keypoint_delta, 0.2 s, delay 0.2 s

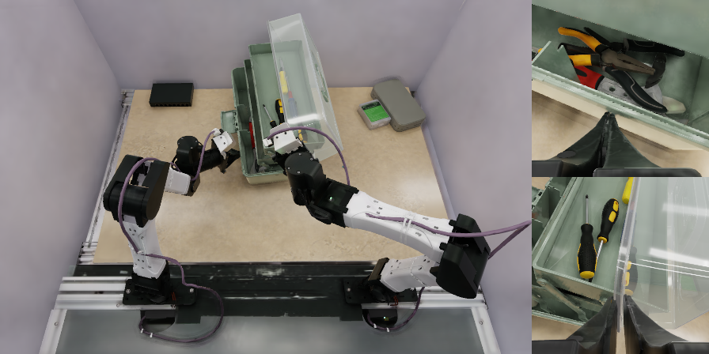R 78 693 477, -16 19 97, 86 -45 23, 5. L -85 887 577, 82 20 53, 53 9 -85, 0. Camera 972, 0 88 48, 100 0 0

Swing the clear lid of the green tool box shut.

R433533499518503502503498499 L499500501500500502500500501
